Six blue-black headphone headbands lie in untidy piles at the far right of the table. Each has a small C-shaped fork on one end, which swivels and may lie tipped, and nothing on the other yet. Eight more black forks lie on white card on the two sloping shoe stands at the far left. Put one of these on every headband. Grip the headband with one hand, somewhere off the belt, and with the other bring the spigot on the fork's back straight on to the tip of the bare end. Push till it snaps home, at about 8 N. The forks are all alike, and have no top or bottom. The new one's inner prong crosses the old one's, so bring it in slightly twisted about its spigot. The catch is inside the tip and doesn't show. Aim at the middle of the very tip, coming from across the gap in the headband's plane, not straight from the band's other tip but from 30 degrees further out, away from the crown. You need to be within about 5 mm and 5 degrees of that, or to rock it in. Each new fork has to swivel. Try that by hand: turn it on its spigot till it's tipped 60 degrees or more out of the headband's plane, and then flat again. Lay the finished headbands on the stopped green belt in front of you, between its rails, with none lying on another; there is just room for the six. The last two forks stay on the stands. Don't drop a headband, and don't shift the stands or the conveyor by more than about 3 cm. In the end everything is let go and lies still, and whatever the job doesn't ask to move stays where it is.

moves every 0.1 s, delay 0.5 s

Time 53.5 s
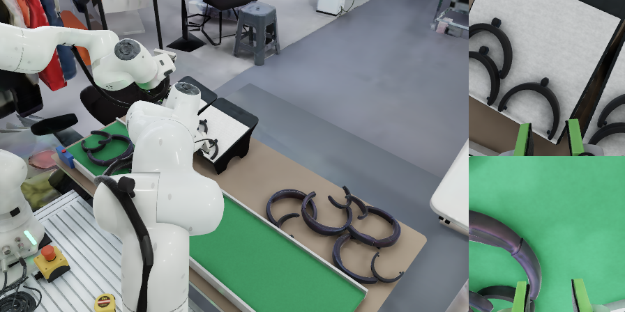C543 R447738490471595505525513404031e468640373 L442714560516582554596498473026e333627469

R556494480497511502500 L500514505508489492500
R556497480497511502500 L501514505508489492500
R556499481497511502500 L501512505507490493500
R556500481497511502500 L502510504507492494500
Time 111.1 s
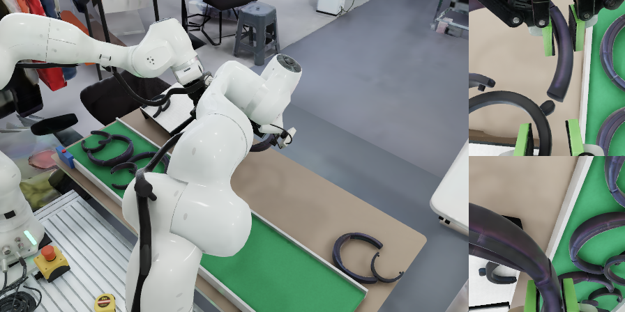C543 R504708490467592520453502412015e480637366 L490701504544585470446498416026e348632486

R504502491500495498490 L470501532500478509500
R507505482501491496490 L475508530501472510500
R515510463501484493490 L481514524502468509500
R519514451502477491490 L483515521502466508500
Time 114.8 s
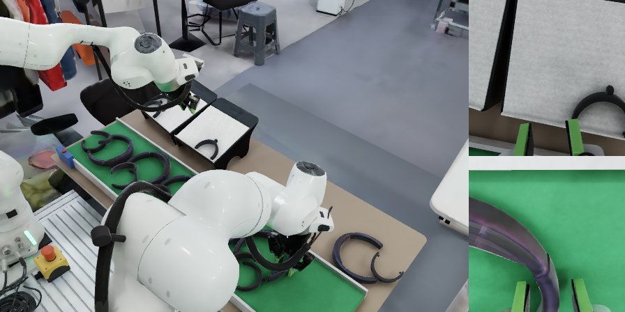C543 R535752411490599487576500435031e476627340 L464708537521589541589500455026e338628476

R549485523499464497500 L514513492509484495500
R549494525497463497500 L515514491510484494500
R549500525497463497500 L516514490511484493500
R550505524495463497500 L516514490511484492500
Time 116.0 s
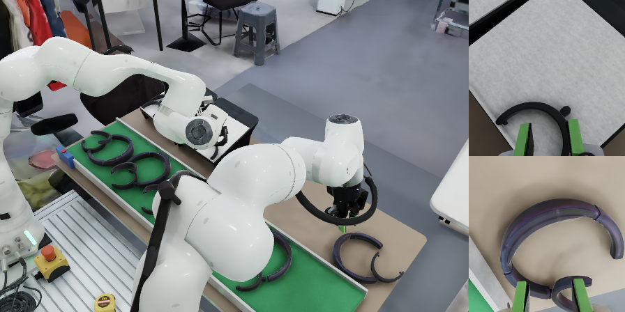C543 R583736435519597484580494560031e492638361 L480727524501564576596479516026e367643488

R502499502
hold
hold
hold
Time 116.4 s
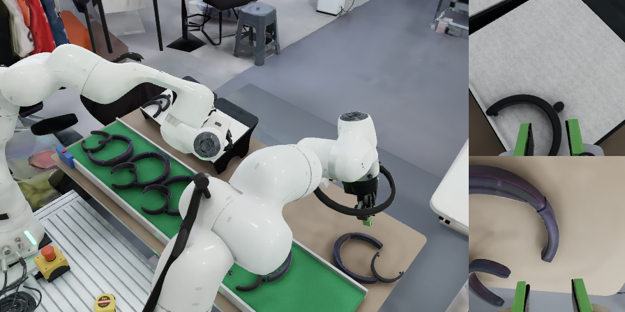C543 R599738443528595484549500587031e500647369 L482728523499561580594474521026e372646488

hold
hold
hold
hold
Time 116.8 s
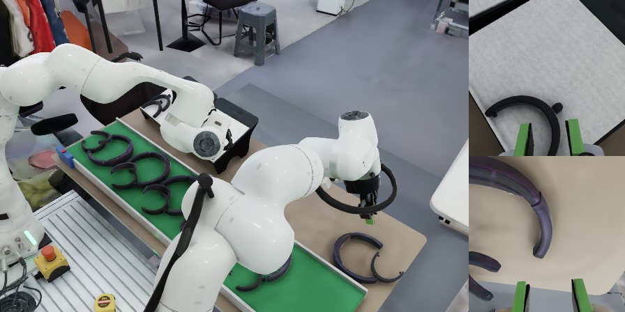C543 R600738444529594484546501589031e501648370 L482728523499560580594474521026e372646488

hold
R500506499 L501504502
R501513499501501500500 L502509503
R502528499 L504516506
R503538499 L506519508
R504540499 L507518508
R505534499 L507516506
R505524498 L507513505
R504520499 L506513506
R503513500 L505510505
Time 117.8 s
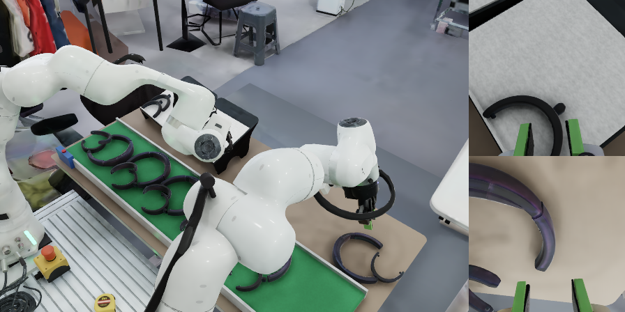C543 R600746443528594484547501588031e502650371 L482732525499560580594474521026e373647488

R502508500 L504507503
R502503500 L503502501
L503500500
L502501500
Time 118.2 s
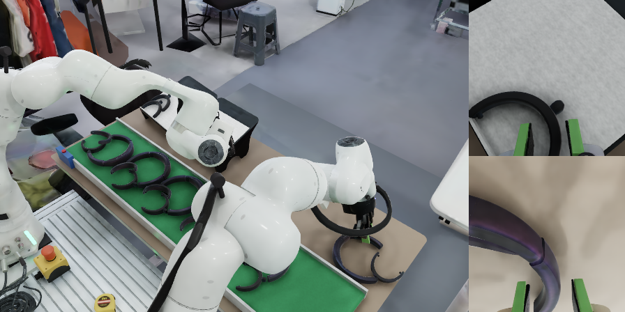C543 R602759442529594484547501588031e505654373 L484739528499560580594474521026e376650490

L502501500
L502501501
hold
hold
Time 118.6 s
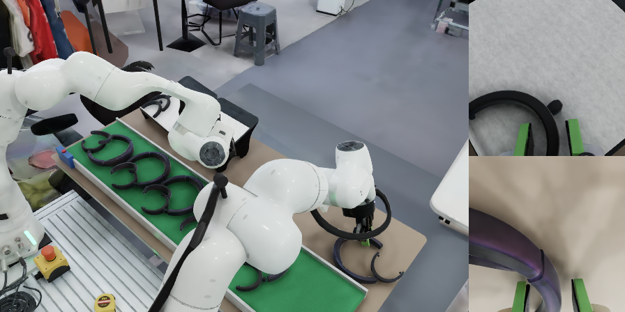C543 R602762442529594484547501588031e505655374 L485741529499560580594474521026e377652490

hold
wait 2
R500500500501500501469 L500500500500500500474
R500499500501500501469 L500500499500500500474
R499499500500500501472 L500500499500500500478
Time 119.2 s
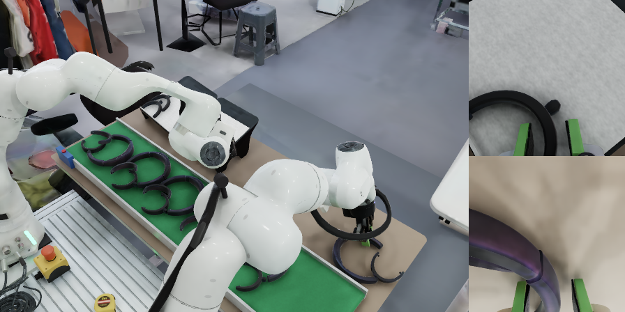C543 R602762442529594484547501588031e506655374 L485741529499560580594474521026e377652490

R498499501500500500481 L500500499500500500486
R498499500500500500485 L499500500500500500486
R500499499500500500485 L499499500500500500486
R501494499500500500485 L499496500
R500489500 L498494499
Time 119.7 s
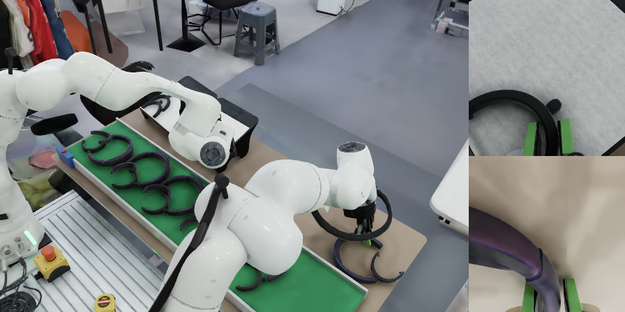C543 R602762442528595485547500588017e506655374 L485741529499560580594474521014e377652490

R499476500 L496486497499501501490
R497467501500501500490 L493481495499502502490
R488461505503507501490 L491472495496505505490
R480461508505511502490 L490470494494508508490
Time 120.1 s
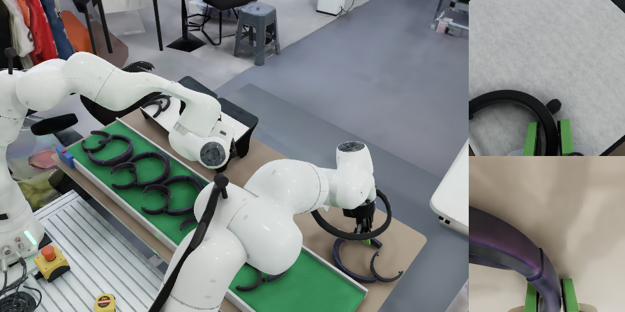C543 R602762442528595485547500588015e505655373 L485741529499560580594474521013e377652490

R470462513507517502490 L490467495491513511490
R464463516508522502490 L489467494489516513490
R459470518509526503490 L488468494489517513490
R460477518511530504490 L489468495489518513490
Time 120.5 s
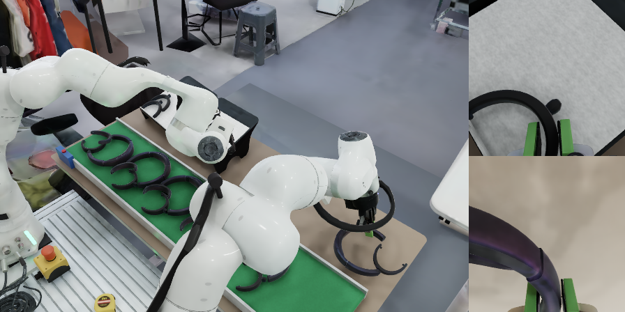C543 R602751443528595485549499587015e503651371 L484734527500561579595476519013e374648489

R462485517511534505490 L490471494489519512490
R461488516511536506490 L490471495489519511490
R459489518509537507490 L489476495490520510490
R459489518509537508490 L489481494490521510490
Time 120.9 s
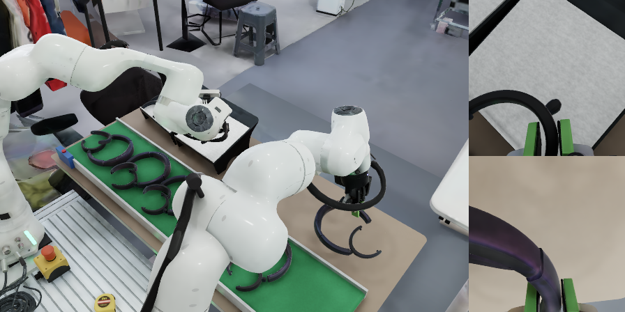C543 R588735449522597489572491569015e497644368 L481720525504571570600494501013e363640487

R460489518507537509490 L490489494491522509490
R460489517506537509490 L491493494491522508490
R459488517505538510490 L491496494491522506490
R459488518504538510490 L490496494491523506490
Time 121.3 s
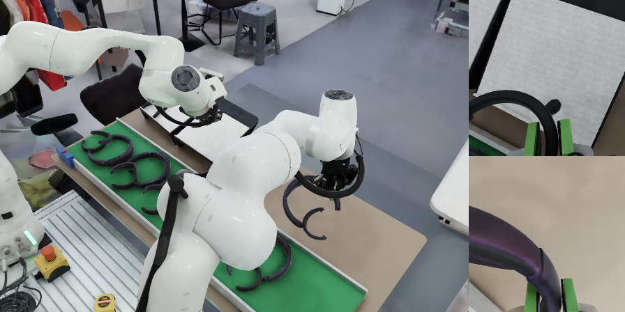C543 R572728457510599497597490521015e491641366 L477707523508582557595510472013e353634484

R460489517502537512490 L490495495491523505490
R460489518502537513490 L490496494491523504490
R461488518501536513490 L491496495492523502490
R460487518500536513490 L490496495493524501490
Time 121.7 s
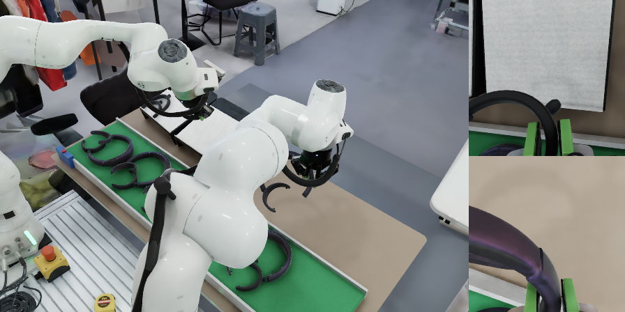C543 R554723465498600505593504464015e487638365 L473702521513590542579516441013e346630480

R459488519498536515490 L491496494493524500490
R460489519497536516490 L491495495493524499490
R461489518496535516490 L493496496494524498490
R460488518495535517490 L494497495494524498490
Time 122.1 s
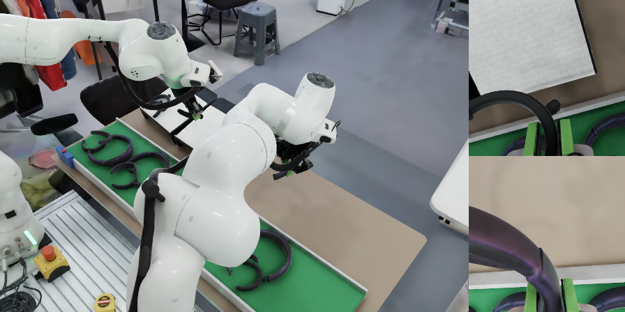C543 R537718473485598514556520420015e484636363 L470701518518595524552512415013e341629477

R461488518494533517490 L501500494494525496490
R464489517494530516490 L507501495493526495490
R475492512495522512490 L515504497494525494490
R482495508497514508490 L520505497495524494490
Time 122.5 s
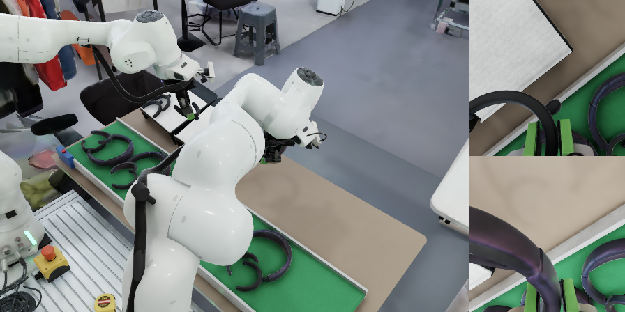C543 R520712481473594522500523403015e481635362 L466699516523597508518503402013e337628474

R494498503499506504490 L523504495496519494490
R498500501 L523503493496514495490
L524502492498509496490
L525502491499506497490
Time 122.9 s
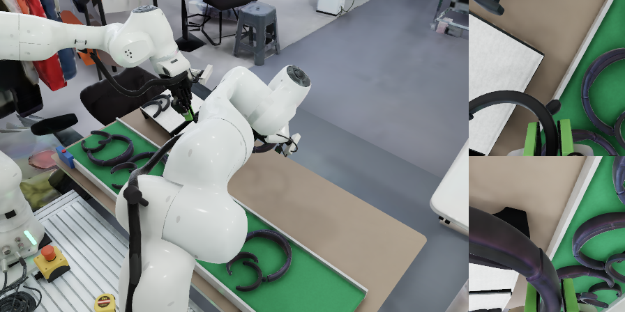C543 R505708488463588529451508413015e478634362 L468699514528595490479495402013e338628476

L523502492500504498490
L520502494499503499490
L514501497
L510499498
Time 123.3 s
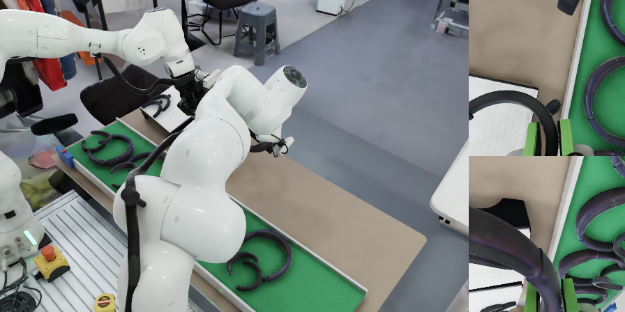C543 R502707490461587530444504417015e477634361 L477702512531592477454493411013e344630484

L504498498
L501499499
hold
hold
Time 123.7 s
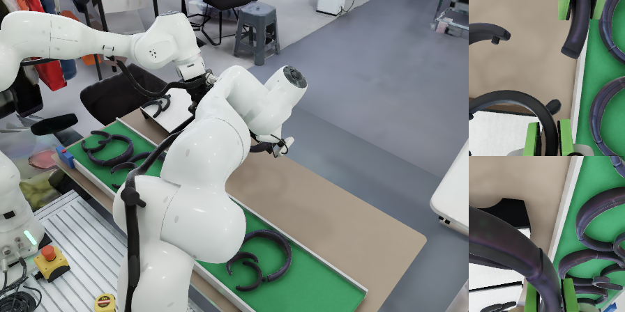C543 R502707490461587531444504417015e477634361 L486703509532591474449493414013e350633489

hold
hold
L503498498
L505497496
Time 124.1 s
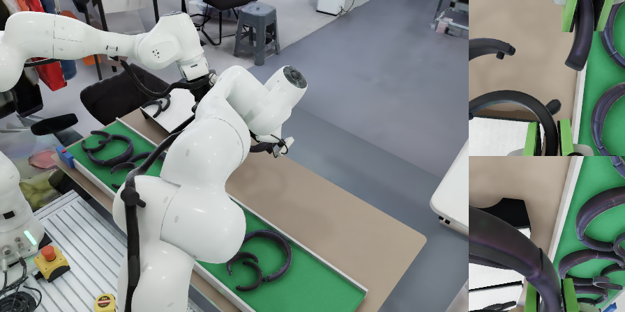C543 R502707490461587531444504417015e477634361 L487703508532591473449493414013e352634490

L509496493
L509496491499499501490
L506498490
L502499491
R500499504499501500490 L500501491
R500499507 L500501490
R500498511499502500490 L500501489
R501498514499503501490 L500501488
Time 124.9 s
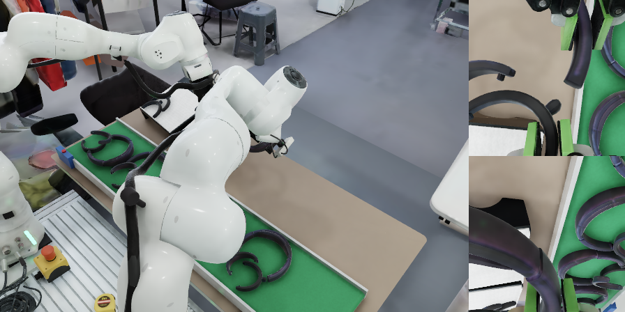C543 R502707490461587531444504417015e477634361 L490701505532591473450492414013e353635490

R500498511 L500501490
R500498509 L500501488
R500498508 L500500487
R500498507 L500500487
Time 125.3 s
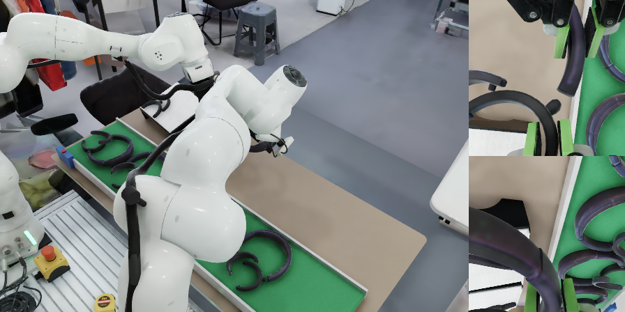C543 R502707490461587530443503418015e478634362 L491701503532591474450493414013e353635490

R500498507 L501500487
R500498507 L501500487
R500498507 L501500487
R500498508 L501500487
